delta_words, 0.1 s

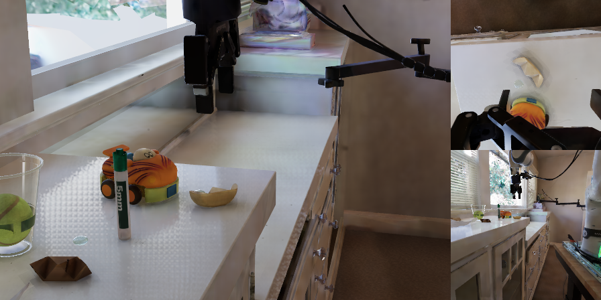R -12 195 877, 5 99 9, -31 10 -95, 88. Camera 354, 0 29 96, 100 0 0

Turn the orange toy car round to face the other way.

R left 48 away 35 tipnear 2 cw 6 tipleft 1
